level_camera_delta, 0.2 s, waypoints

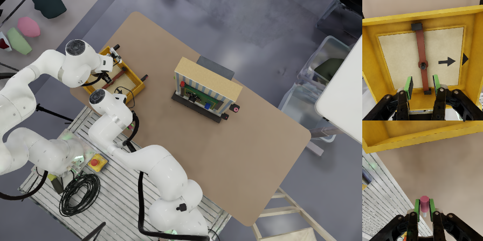R -269 1209 141, 15 96 -22, 82 0 57, 16. L -384 1168 381, 1 100 -1, 69 -1 -73, 40. Camera 1267, 0 99 14, 100 0 0

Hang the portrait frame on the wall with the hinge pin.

R500501500500499501484 L500500500500500501499
